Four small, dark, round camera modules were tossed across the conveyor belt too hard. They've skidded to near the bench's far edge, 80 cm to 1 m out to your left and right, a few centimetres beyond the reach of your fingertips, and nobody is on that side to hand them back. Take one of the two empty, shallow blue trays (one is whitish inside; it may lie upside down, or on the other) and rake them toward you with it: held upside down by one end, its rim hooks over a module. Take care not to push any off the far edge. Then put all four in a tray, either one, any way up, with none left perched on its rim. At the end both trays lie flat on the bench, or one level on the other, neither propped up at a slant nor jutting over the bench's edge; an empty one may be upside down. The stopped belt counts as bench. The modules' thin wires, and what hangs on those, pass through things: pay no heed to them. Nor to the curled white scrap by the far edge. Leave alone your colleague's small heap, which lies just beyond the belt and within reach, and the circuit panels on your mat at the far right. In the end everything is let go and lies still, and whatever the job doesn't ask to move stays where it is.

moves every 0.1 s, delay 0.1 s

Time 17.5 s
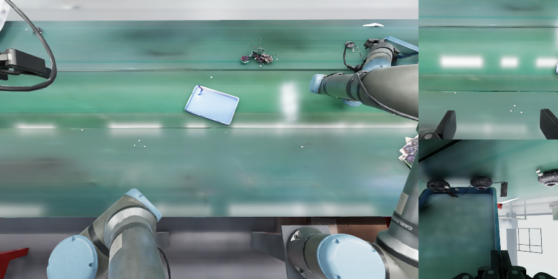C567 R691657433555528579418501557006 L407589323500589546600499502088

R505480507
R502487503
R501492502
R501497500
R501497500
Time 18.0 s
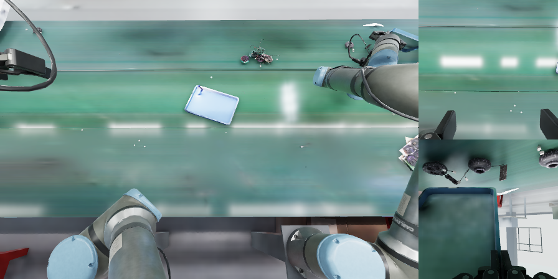C567 R693653435555528579418500557006 L407589323500589546600499502088

R500497500
R500498501
hold
hold
hold
hold
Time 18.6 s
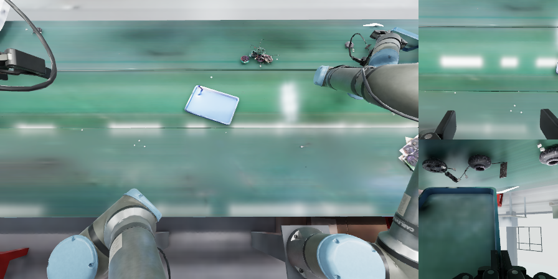C567 R692652435555528579418500557006 L407589323500589546600499502088

R495501497498497499495
R490501494496495497495
R477498485493488490495
R467495479491483485495
R454495472488475479495
R449495469487473477495
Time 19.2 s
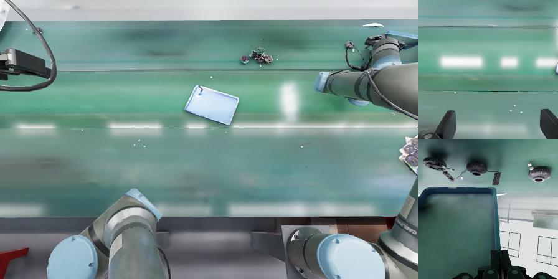C567 R681652428542529586410521538006 L407589323500589546600499502088

R446495466488471475495
R446495466490471474495
R446495466492471473495
R446495466494470473495
R446497466496470473495
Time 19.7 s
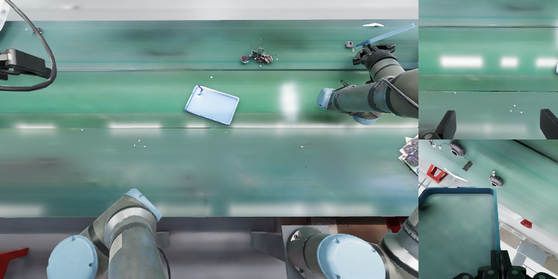C567 R653651411509533594424563485006 L407589323500589546600499502088

R446498466497470473495
R446500466499471472495
R447501466501471472495
R446504466503470473495
R446505466504470474495
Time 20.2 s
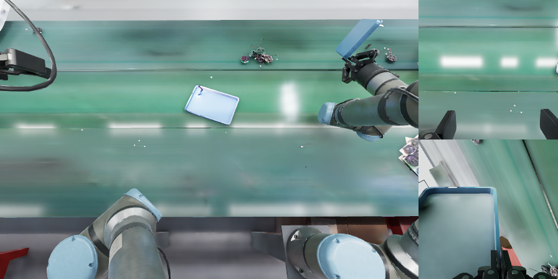C567 R629652395480536591472587460006 L407589323500589546600499502088

R446507466506470474495
R447508467507470474495
R447510467509469475495
R447510467510469475495
R447512466512469476495 L505504500501502500500
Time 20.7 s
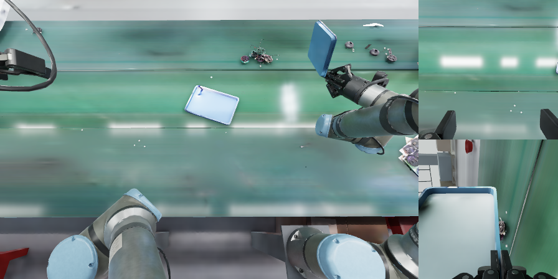C567 R604657380452539579527592471006 L407589323500589546600499502088

R447511466513470477495 L509508501502505500500
R447512466515470479495 L522519502504512500500
R447511467516469480495 L530526503506517500500
R448512467517469481495 L543537504508523499500
R448512466518469481495 L548541504509525498500
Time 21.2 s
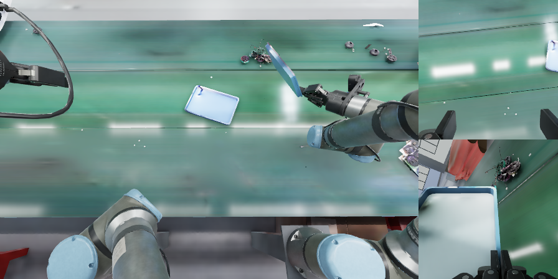C567 R580663364431541560560578515006 L419600324512585551598499478088

R448512466519469483495 L552546504509527497500
R447512466520468484495 L551546504509527496500
R448512466521468486495 L551547504509528496490
R448512465522468486495 L550547504509527495490
R448512465523468488495 L550548504508527494462
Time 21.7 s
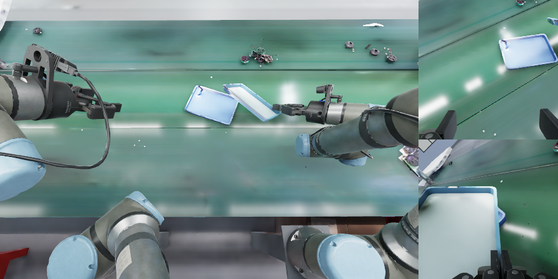C567 R557669349418544535555549568006 L443621326541575551579499439077

R448512466524468489495 L549549504507526494471
R448512466524468492495 L548550503506526493460
R448512465524467493495 L547551502506525493473
R453514468522470495495 L546551502505525492486
R457516471521472496495 L547552502505525493500
